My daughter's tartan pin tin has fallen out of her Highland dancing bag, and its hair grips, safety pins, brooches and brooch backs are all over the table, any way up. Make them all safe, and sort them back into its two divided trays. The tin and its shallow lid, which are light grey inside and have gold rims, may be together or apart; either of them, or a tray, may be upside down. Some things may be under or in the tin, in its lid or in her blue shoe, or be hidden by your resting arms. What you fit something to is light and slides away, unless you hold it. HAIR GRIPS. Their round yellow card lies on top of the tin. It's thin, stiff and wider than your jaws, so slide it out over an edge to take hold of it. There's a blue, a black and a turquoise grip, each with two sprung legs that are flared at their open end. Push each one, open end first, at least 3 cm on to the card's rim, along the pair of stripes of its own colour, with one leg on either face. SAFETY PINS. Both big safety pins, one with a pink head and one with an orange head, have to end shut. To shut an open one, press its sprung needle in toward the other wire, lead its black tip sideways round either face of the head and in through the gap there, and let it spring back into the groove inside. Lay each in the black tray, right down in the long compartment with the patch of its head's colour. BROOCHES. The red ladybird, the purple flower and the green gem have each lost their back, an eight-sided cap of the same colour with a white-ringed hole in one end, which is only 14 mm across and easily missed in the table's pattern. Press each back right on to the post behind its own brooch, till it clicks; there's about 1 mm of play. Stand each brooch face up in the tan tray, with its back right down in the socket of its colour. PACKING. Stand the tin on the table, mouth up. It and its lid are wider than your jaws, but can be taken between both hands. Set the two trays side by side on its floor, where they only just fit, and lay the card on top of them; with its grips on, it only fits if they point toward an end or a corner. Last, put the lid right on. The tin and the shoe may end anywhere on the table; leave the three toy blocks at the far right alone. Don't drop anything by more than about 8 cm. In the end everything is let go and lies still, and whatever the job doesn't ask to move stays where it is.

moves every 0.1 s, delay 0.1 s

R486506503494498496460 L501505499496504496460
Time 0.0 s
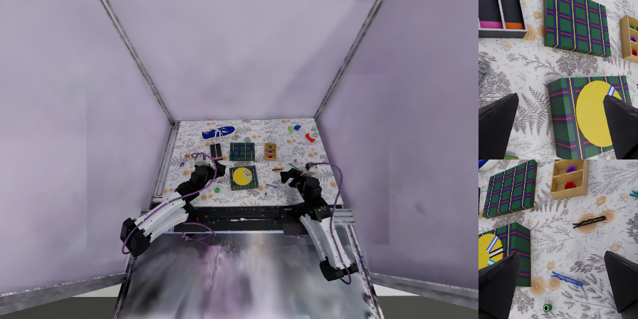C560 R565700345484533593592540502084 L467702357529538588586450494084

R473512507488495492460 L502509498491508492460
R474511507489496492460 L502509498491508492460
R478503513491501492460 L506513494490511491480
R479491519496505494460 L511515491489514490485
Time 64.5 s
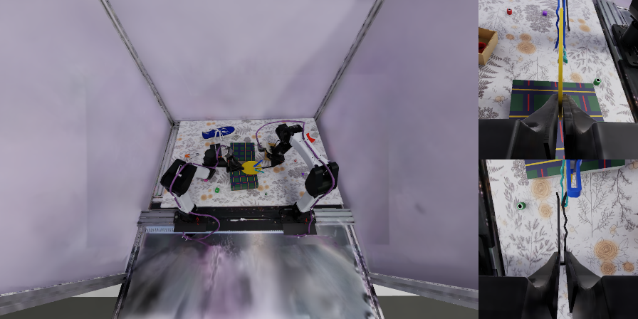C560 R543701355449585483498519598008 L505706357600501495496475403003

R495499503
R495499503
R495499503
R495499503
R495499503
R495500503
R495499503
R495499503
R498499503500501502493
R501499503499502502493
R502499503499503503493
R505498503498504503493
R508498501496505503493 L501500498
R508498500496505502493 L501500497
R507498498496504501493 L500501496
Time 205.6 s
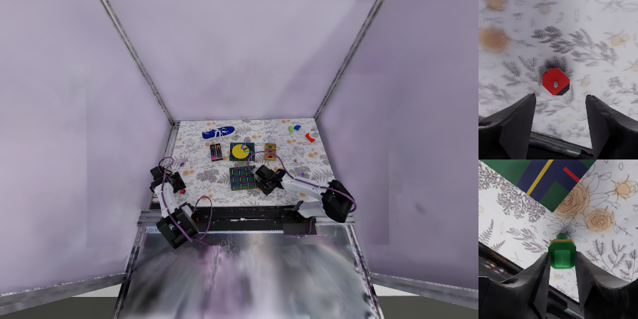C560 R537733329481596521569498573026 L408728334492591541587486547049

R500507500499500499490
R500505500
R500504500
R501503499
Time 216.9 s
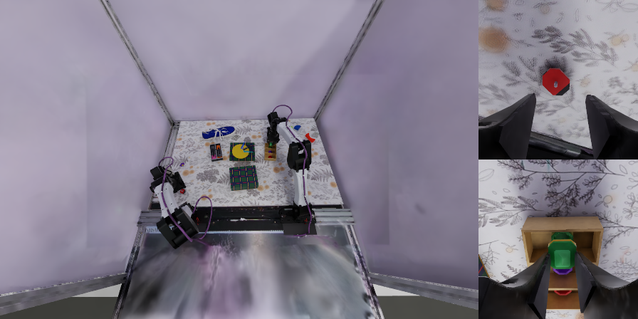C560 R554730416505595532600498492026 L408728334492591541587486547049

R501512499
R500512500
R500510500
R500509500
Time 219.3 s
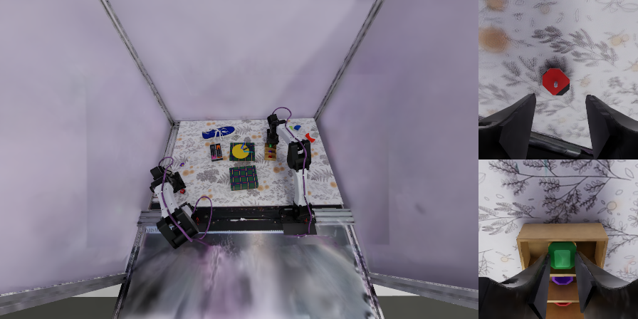C560 R554735416505595532600498492026 L408728334492591541587486547049

R500505499
R500504499
R500504499
R500504499
R500503499
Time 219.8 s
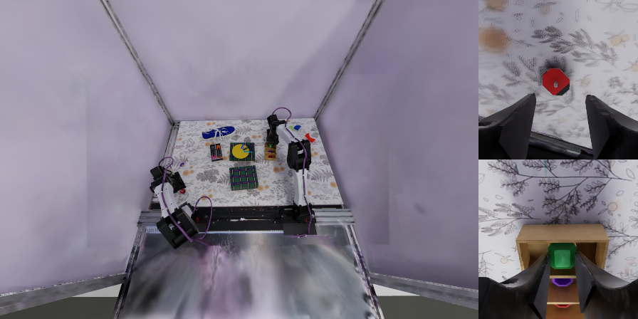C560 R554735416505595532600498492026 L408728334492591541587486547049

R500503499
R500503499
R500503499
R500502499
R500502499
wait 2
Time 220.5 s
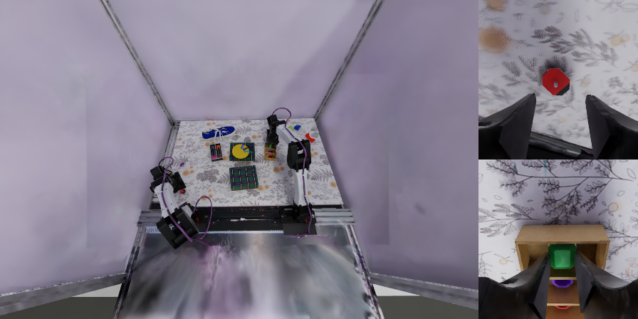C560 R554736416505595532600498492026 L408728334492591541587486547049

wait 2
R500499500500500500514
R500498500500500500507
R500498500500500500507
hold
R499495499
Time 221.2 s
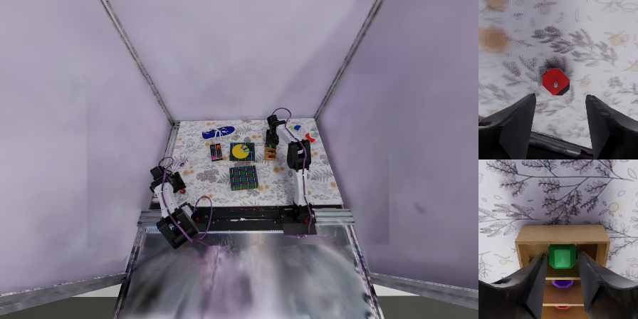C560 R554736416505595532600498492033 L408728334492591541587486547049

R497491498
R497487497
R497484496
R497472497
R497463499
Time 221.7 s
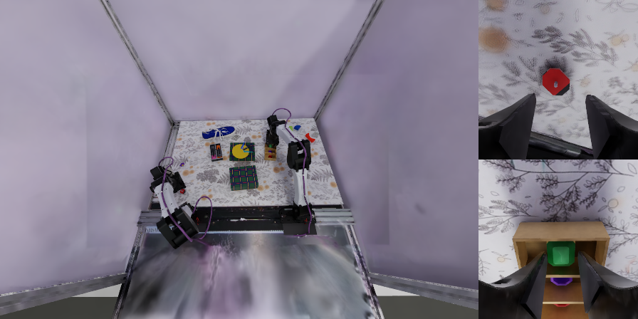C560 R554736415505595530600497492033 L408728334492591541587486547049

R497456501
R497463502 L499503501496495501470
R497474498 L498507501492489501470
R497481497 L496510501489483502479
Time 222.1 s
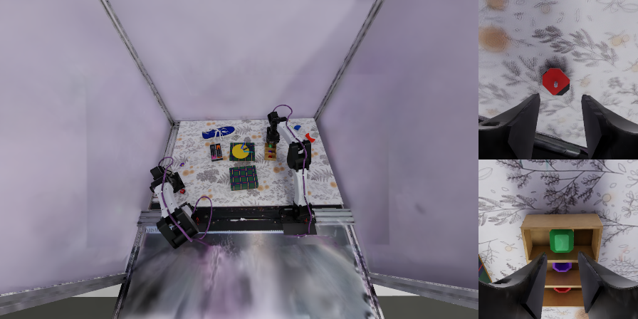C560 R554729416505595530600497492033 L408728333491592539586487550020

R497483498 L494510502488479503500
R497483500 L492507504492482504500
R497482501 L491504506497487505500
R497483502 L491503506500491504500
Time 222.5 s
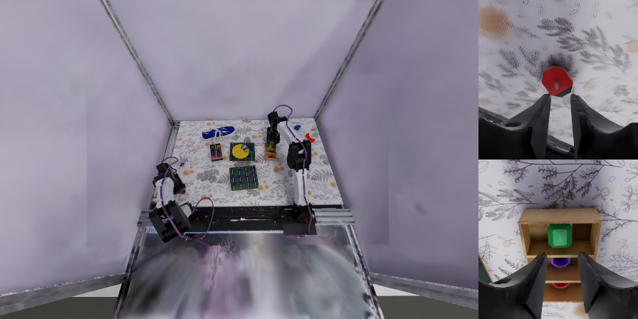C560 R554729414505596529600497492033 L408733333487596525578494563019

R498484502 L493504505501495503500
R499487502 L496507503500497502500
R499490501 L497510502
R499492501 L498509500
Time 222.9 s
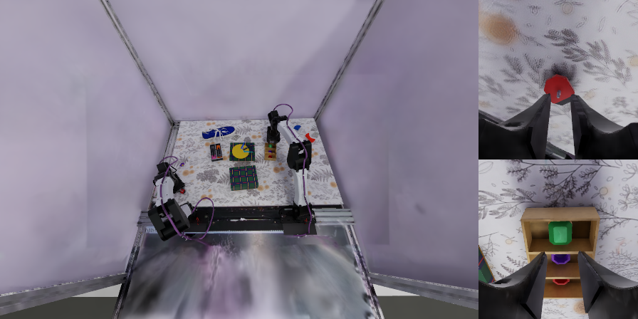C560 R554727415505595530600497492033 L407733334484595526576495565019

R499495501 L500508498
L500506498
L500505497
R500503501 L500506497
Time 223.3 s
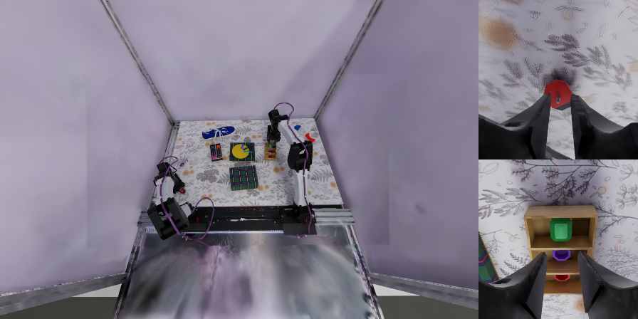C560 R554725415505595532600498492033 L406734335484595526575495566019

R500503500 L501506496
R500503500 L501505497
R500502501 L501503498
R500502501
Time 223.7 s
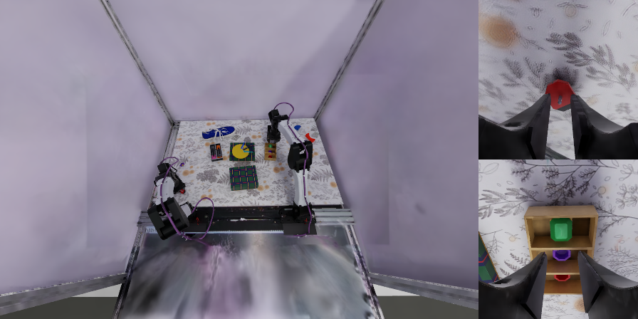C560 R554725415505595532600498492033 L407735334483595525575496566019

R500502501
R500502500
R500502501
R500502501
R500502501 L500500500500500500480
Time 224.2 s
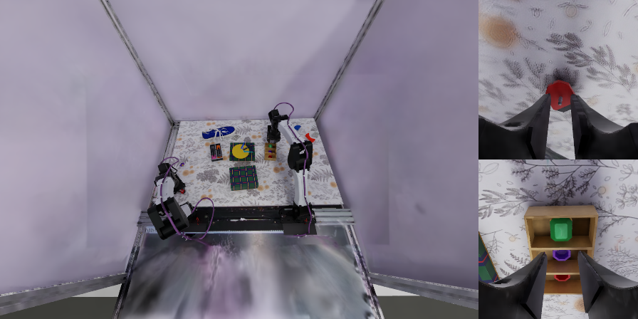C560 R554725415505595532600498492033 L407735334483595525575496566019

R500502500 L500500500500500500480
R500502500 L500500500500500500489
R500503500
R500503500
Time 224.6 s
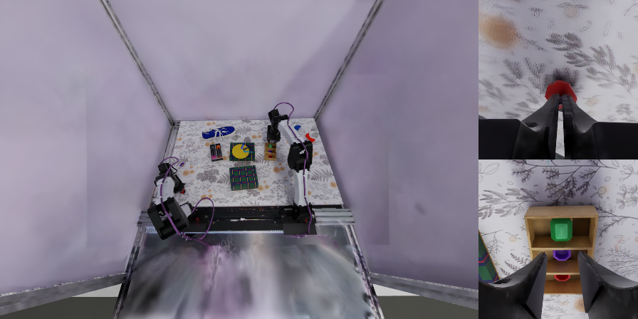C560 R554724415505595532600498492033 L407735334483595525575496566003

R500502500
R500502500
R500502500
R500502500
R500502500
R500502500
R500502500
R500502500
R500502500
R500502500
hold
R500502500
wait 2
R496499500504497504514 L510491508503503494497
R491496499508493508514 L520482516505506488497
R490495498509492509510 L523479519506507486497
R485481499514490512500 L530474526507508483497
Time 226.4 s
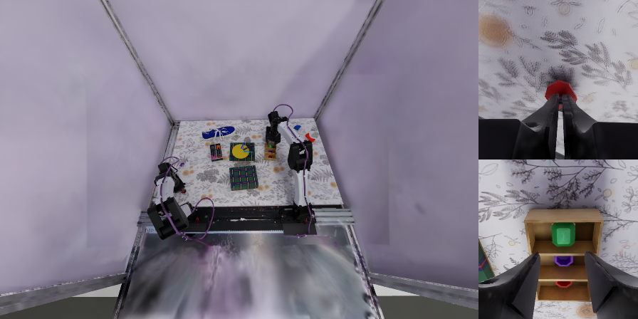C560 R553729414503595531600500493046 L408734335487596526576493564003

R480467506519488514500 L534473528507508482497
R479465506520488514500 L536475526506508481497
R477466506520487514500 L538475527507508480497
R476471505519486514500 L539474528507507479497
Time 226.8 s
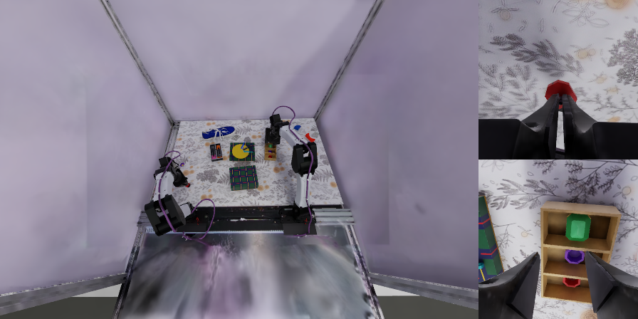C560 R550726413491591542600510500046 L416729343502595532579479557003

R477475503517487513500 L539475527507508480497
R476474502518486513500 L541473530508508479497
R474471502519486514500 L541473531508508479497
R475470501519486514500 L540473531508507480497
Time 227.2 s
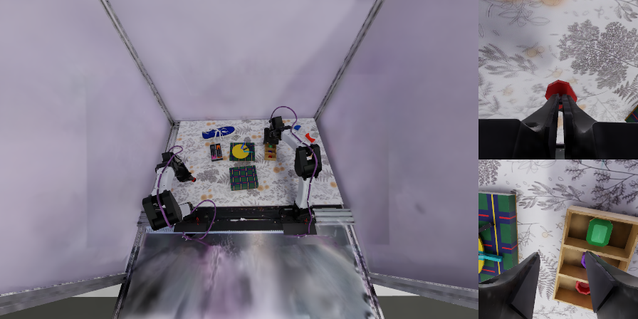C560 R545724413478584550598520509046 L426725350519592535579464550003

R474467502520486514500 L540472534510507479497
R474467502521485514500 L541470536511508479497
R474469501520485514500 L539470537511508479497
R474468500520485514500 L540469539512508479497
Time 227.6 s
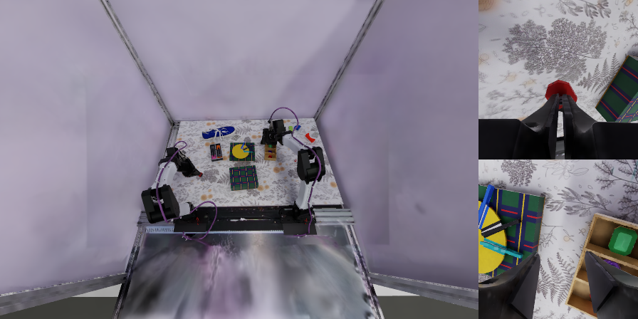C560 R539721412465574558594529520046 L436721357536586537575450543003

R473467500521485514500 L541469539512508478497
R474467499520486513500 L540469538512508479497
R474465498521485514500 L541467539512508478497
R473464497521485514500 L541466539513509478497
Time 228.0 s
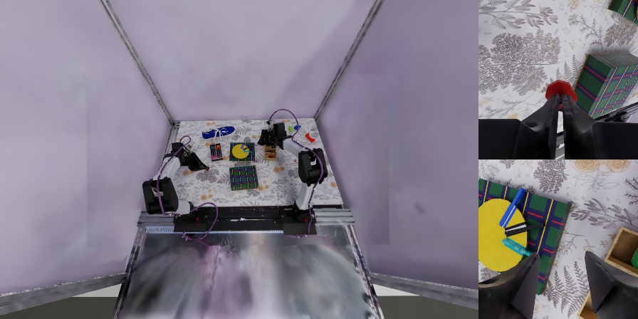C560 R533718412452562562588536532046 L447717366551577538569437535003

R475465496521486514500 L540466538513509478497
R475464495521486514500 L541466538513509478497
R474463495522486515500 L541465538513509477497
R475462495521486515500 L540464536513509478497
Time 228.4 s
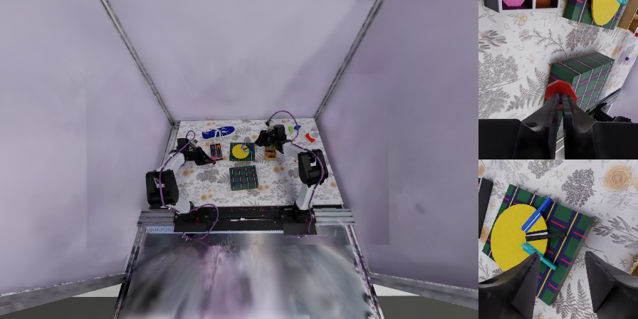C560 R528716412440548564580540545046 L457714375565565539560424527003

R475462494521486515500 L540463537513510478497
R475462493521486516500 L540462537514511477497
R476467491519486515500 L538463535514511478497
R477471490518486515500 L539464534514511477497
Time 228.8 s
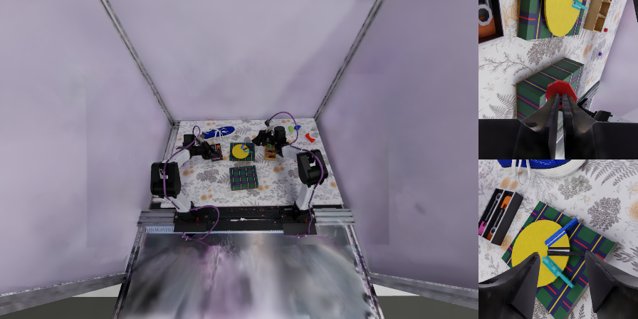C560 R521708411428527564569541560046 L469711385579549538546413518003

R477476490518486514500 L539463533514511477497
R479483489516487513500 L537462532514511478497
R479485488516486513500 L537462532515512478497
R479483487517486513500 L537461532515512477497
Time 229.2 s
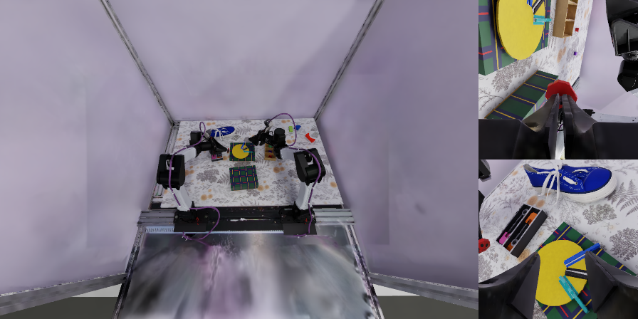C560 R516704411421512560559540570046 L479709393587535535533406511003

R482482488516487512500 L533463528515512479497
R483482487516487512500 L532465525515512479497
R485482487516487512500 L529465522515512481497
R487482488516488511500 L526466520515511482497
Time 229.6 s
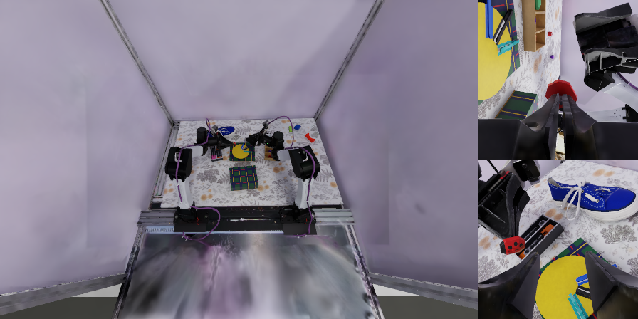C560 R510702410415496553548537579046 L489706402594517531516401504003

R490482489514490509500 L520469514514510485497
R493479491512493507500 L516472509512509487497
R496478493510495504500 L513475507512508488497
R497482495508496503500 L511478507511507490497
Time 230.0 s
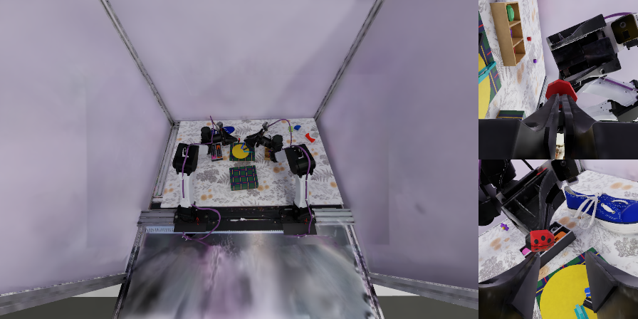C560 R508701408412486546539534585046 L495703408597502526503400497003

R498488496506497501500 L510482505510507491497
R499491497505497501500 L509484503509506493497
R499493497504498501500 L508484504509506493497
R499494497503498500500 L508485504509505493497
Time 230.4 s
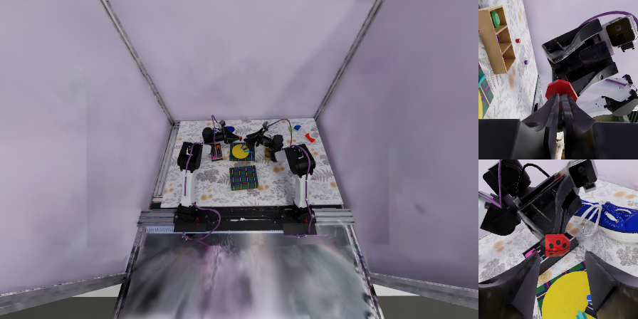C560 R507698407412482544537532587046 L498702410597494522495400493003

R500497498 L507486504509505494497
L505488501508504495497
L502487500507503497497
L501487499507502498497
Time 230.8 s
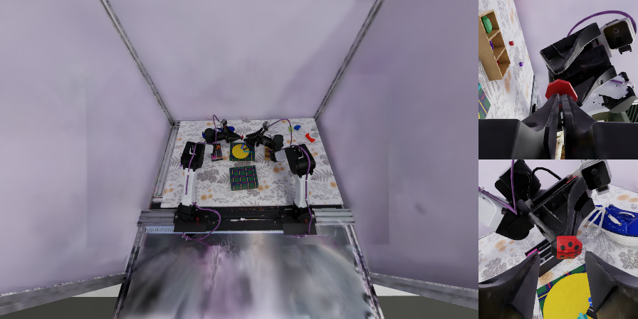C560 R507698407411482542536530588046 L500702411598489519490401491003

R501498501 L500487499506502499497
R501499501 L500488500506502499497
L500489500506502499497
L500490500506502499497
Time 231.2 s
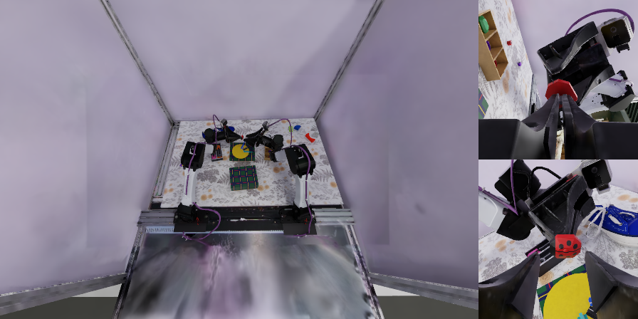C560 R507697406411482542535530589046 L500701411598487518489401489003

L500495499504501500497
hold
L500502500
L500502500
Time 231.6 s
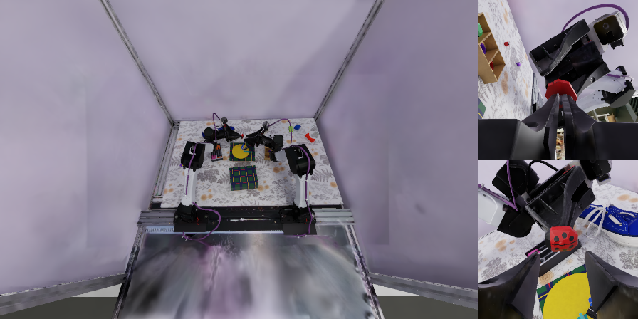C560 R507697406411482542535530589046 L501698411598486516488402485003

L500502501
L500502501
L500502501
L500502501
L500502501
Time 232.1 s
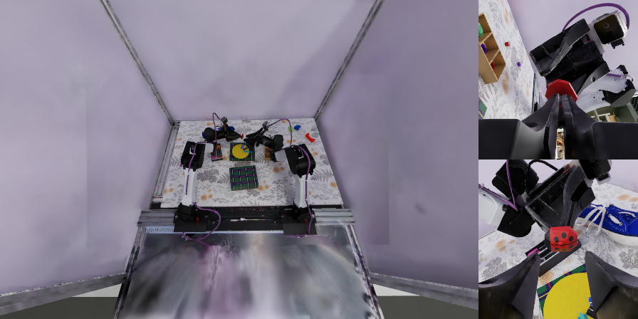C560 R507698407411482542535530588046 L501698411598486516488402484003

hold
hold
R500498500
hold
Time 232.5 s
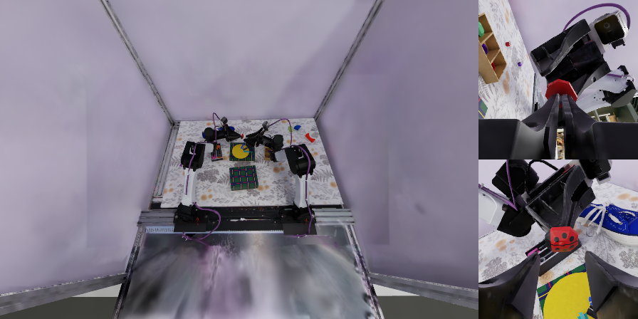C560 R507698407411482542535531588046 L501699411598486516489402485003

R500498500
R500498501
R496497502 L500499500
R493497504501499500500
R491496505501498500500
R492499503
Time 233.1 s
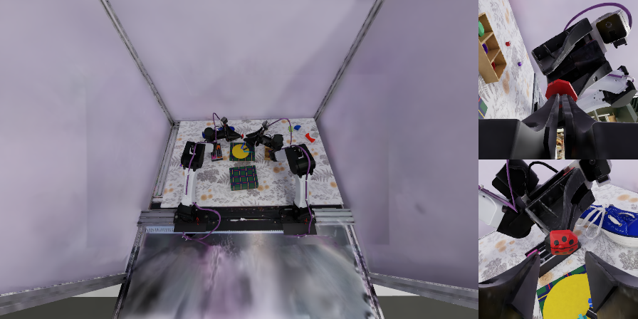C560 R506696407411481542535530589046 L501699411598486516489402485003

R491504502
R491509502498497499500
R489509503498497499500
R490510503499497499500
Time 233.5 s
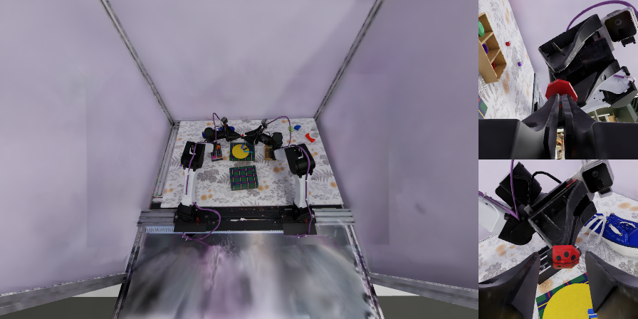C560 R505693409411480540534528590046 L501699411598486516489402485003

R492516501497497498500
R493521500496498498500
R495522499496498498500
R495520499496498498500
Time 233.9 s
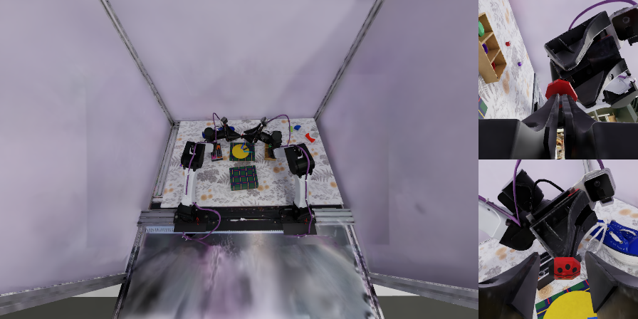C560 R504691409411479539533527590046 L501699411598486516489402485003

R495520500496498498500
R495519499496498498500
R496517499497498498500
R497511499
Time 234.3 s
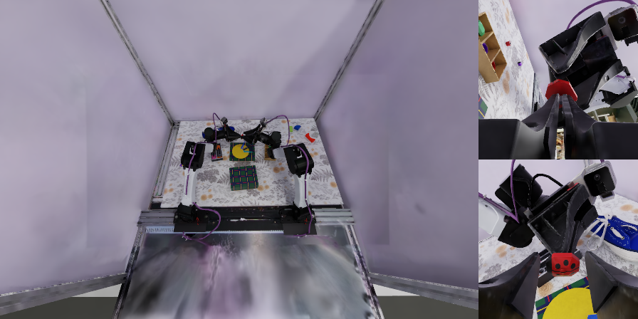C560 R503694409410480539533529590046 L501699411598487516489402485003

R499504499
hold
hold
hold
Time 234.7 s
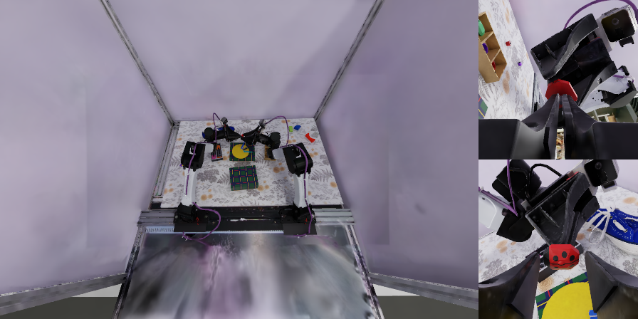C560 R502697409409482538532530590046 L501699411598487516489402485003

hold
R500498500
R501498500
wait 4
R500498501500500500460
R500498501500500500460
R500498501500500500467
R500499501500501500468
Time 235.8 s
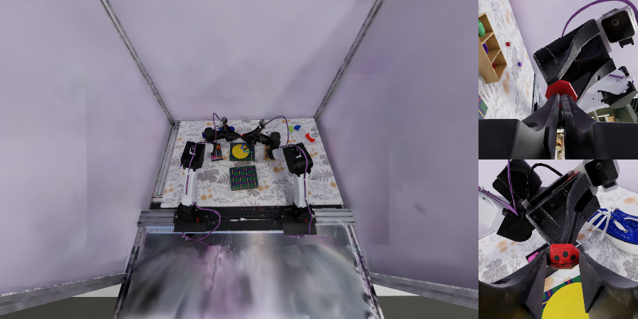C560 R502697409409482538532529590033 L501699411598487516489402485003

R500499501500501500468
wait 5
L500499500501500500516
L500499500501500500516
L485500502501500500514
R500498500 L471501504
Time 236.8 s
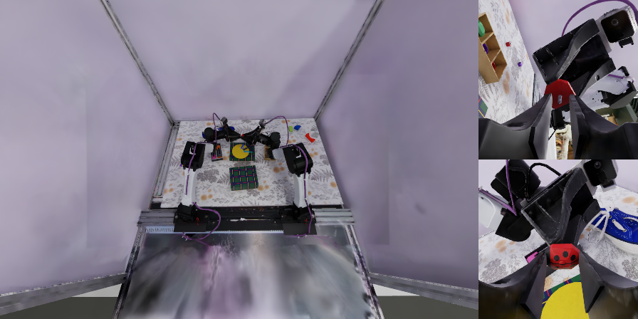C560 R502697409409482539533529590033 L501699411598487516489402485017

R500497499 L472501504
R500497499 L477502502
R513502497495503496490 L486498490509503503482
R526507496490507490490 L491493479516506506482
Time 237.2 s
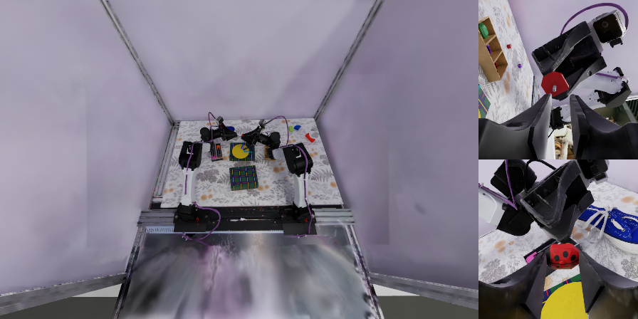C560 R502697409410483539533530589033 L494698414597486519489402485014

R539512493486510486490 L492492469522508509489
R548515491484512483490 L489487465528508510500
R539516495487510487490 L491489473524507508500
R538528493484509486490 L490498474523507509500
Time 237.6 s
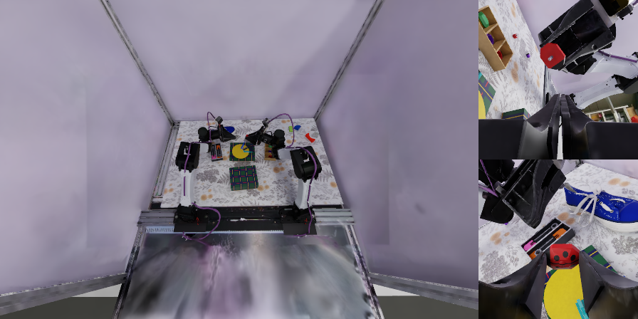C560 R511696408412496547544533584033 L492695406599490512494405471000

R538537490481509485490 L488509475521506509500
R534537488482508487490 L488515478516505509500
R540531487483509486490 L486512476518506508500
R542528487483509486490 L486510475521506509500
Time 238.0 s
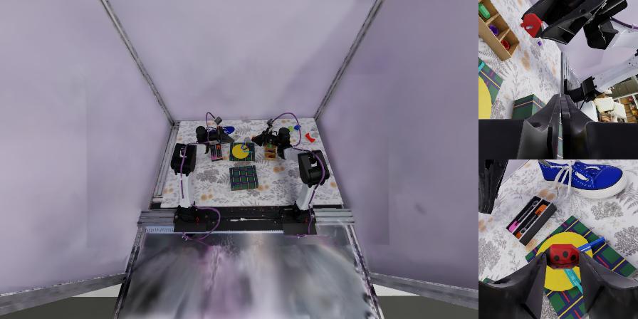C560 R521701407418513555556537574033 L491695398600495507499411454000

R536527486485507487490 L487511477518506508500
R540529484483507487490 L486513474519506508500
R542531483482508486490 L486516472519507508500
R537528484484506488490 L486521474514506507500
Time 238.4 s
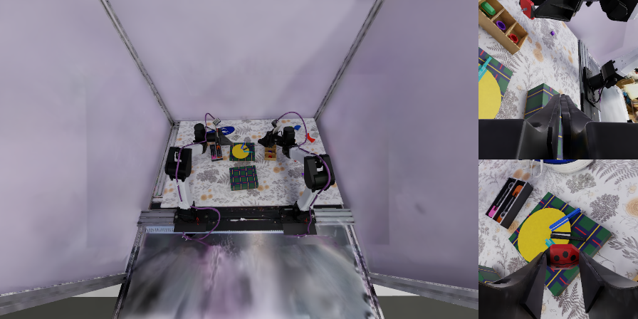C560 R532706405426530560567538564033 L488695393600502504504422437000

R540524485484507487490 L486522470515507507500
R540520485485507487490 L485523467516508507500
R535514488487506489490 L487520469514508505500
R539513488488507488490 L487516468515508505500
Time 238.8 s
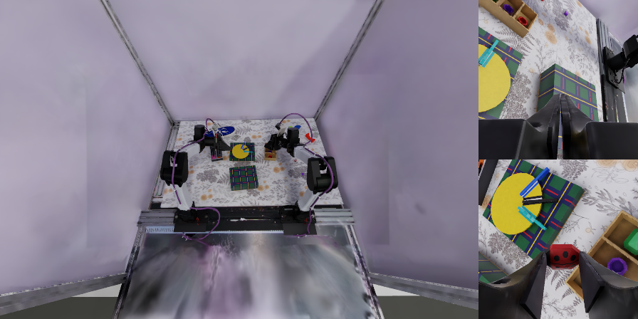C560 R543713401436549559577537552033 L485700385599511501508433426000

R541514487487508488490 L487512469518507505500
R536513488488507489490 L488507474517506504500
R539514487487508488490 L488507473519506504500
R540514486486508488490 L488511471519506505500
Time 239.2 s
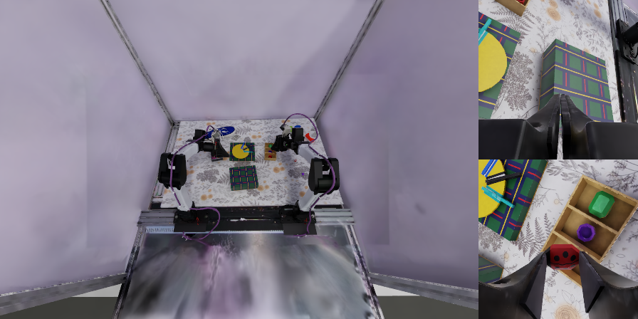C560 R555717399448563558585533541033 L483704377598518497508446416000

R535512487487507490490 L489513473515505504500
R539514486486508489490 L490515471515505504500
R541518485484508488490 L491515471517506504500
R535518486486507490490 L493513475515505503500
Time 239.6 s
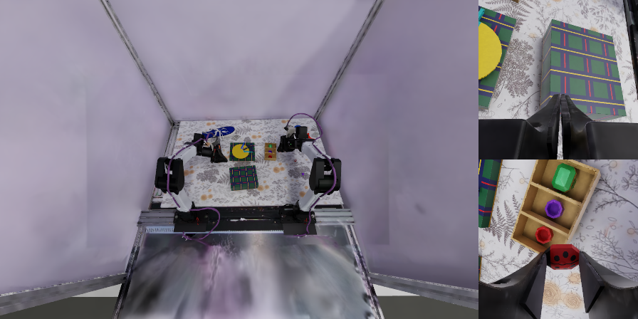C560 R565719397461574555592526531033 L480708369597526497507463408000

R538522486484508489490 L493514474517506504500
R540527483482509488490 L493515474518506504500
R534525485483507490490 L494514478515505504500
R538525484482509489490 L495516477516506504500
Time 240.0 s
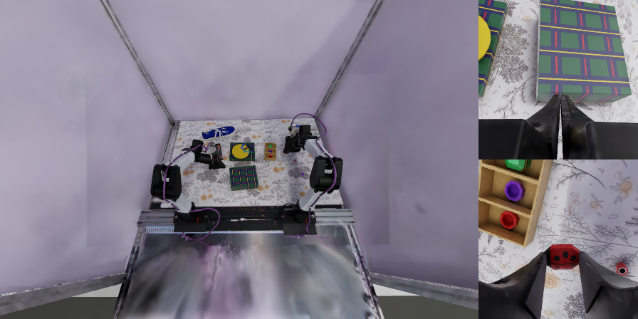C560 R578723394477585548597515519033 L476713360594534498505481402000

R540525483481510488490 L497517477519506504500
R532521486484508491490 L499516480515506503500
R534522484483509489490 L499517479518506504500
R535522482481510488490 L500517482521506504500
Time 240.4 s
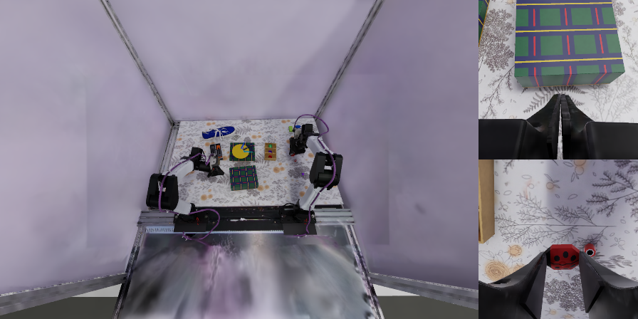C560 R587726392490591539599506511033 L475717353592540500502494400000

R527519485484508491490 L501523477522507505500
R518516487488506495490 L503522478521507505500
R509513487491504498490 L504517487520506504500
R504509490494503500490 L505515493516504503500
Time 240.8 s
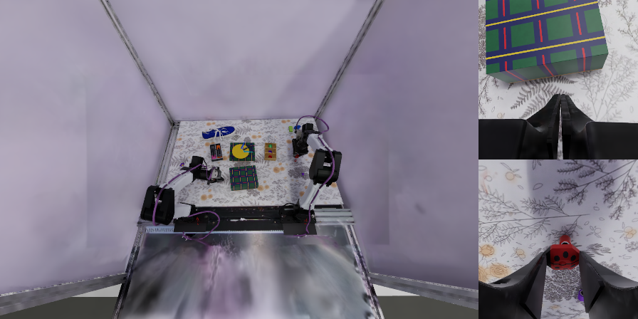C560 R594729390501595530600498505033 L474724344589546503496514401000

R502509492495502501490 L506513497513503502500
R501509494496502502490 L507511499510503501500
R500508495496502502490 L507509499508503500500
R501507496497502502490 L507508499506502500500
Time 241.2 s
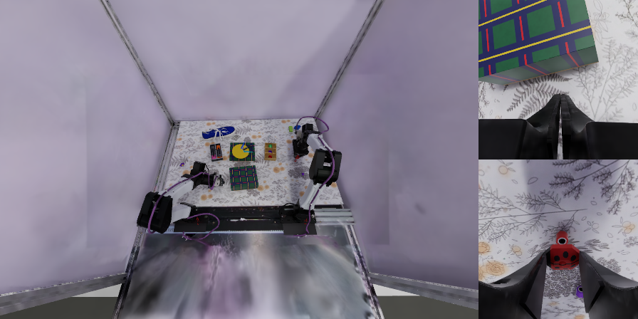C560 R594729389502596528600497505033 L475728342586550507492527404000

R500504497 L507507497505502500500
L507506496504502499500
L506506496503502499500
L505504498
